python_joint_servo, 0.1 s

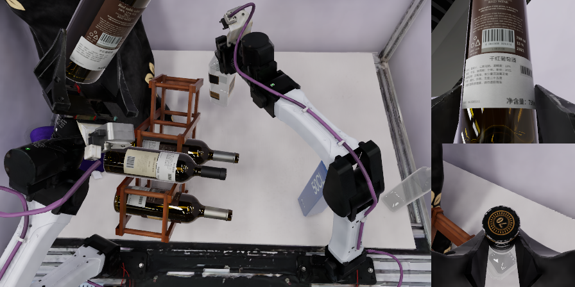R joints 31 111 100 -1 3 0, 510 4 289, 85 48 -22, 49 -87 0, 28. L joints -23 50 61 35 12 61, 240 197 594, 54 -46 70, 33 -66 -68, 74. Camera -120 -7 981, 45 3 -89, 2 -100 -2
right.servo_j([0.545, 1.939, 1.742, -0.022, 0.049, 0.003])
right.gripper.move(0.028)
left.servo_j([-0.409, 0.880, 1.067, 0.613, 0.204, 1.071])
left.gripper.move(0.074)

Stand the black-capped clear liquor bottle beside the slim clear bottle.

right.servo_j([0.508, 1.798, 1.685, 0.006, 0.020, -0.005])
right.gripper.move(0.000)
left.gripper.move(0.033)
